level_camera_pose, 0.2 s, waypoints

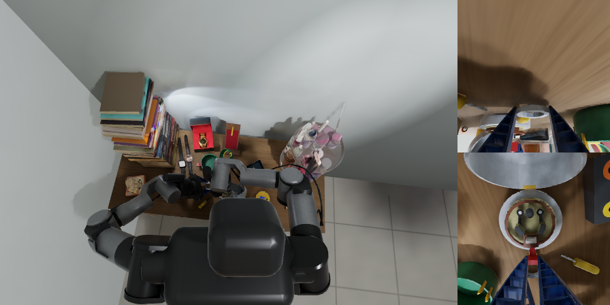R -44 1185 219, -6 100 0, -29 -1 -96, 11. L -93 1222 232, 54 83 17, -31 1 95, 39. Camera 1239, 1 95 32, 100 -1 0
R489796305494600500471499404011 L477806308554583517469501595039

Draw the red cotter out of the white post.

R494792310498600505458503409000 L477806308553583517469501595026
